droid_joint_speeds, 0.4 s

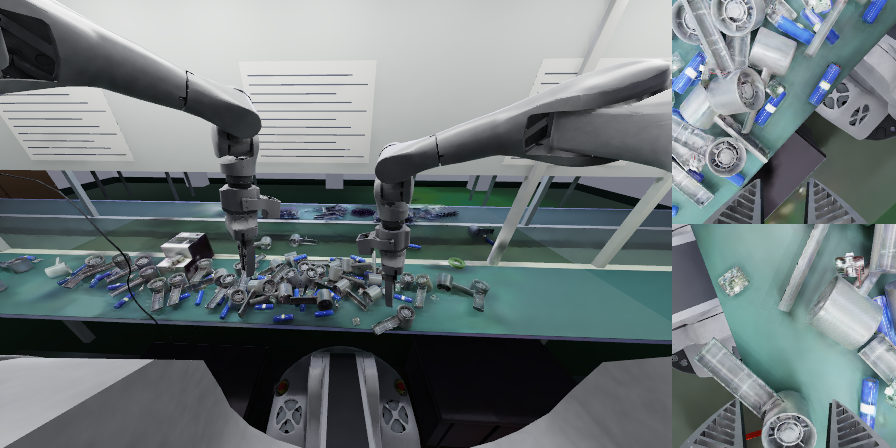R joints 27 -28 -119 -100 91 -76 14, 187 -147 109, -4 -11 -99, 93 -37 0, 60. L joints -50 38 136 -101 -88 77 -32, 187 277 212, -9 11 -99, -77 -64 0, 30. Base. Camera -242 25 580, 89 0 -46, 0 -100 0

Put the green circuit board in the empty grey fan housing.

[0.08, 0.31, -0.25, -0.34, -1.07, 0.90, 0.80, 0.72, 0.00, 0.00, 0.00, 0.00, 0.00, 0.00, 0.00, 0.75, 0.000, 0.000, 0.000]
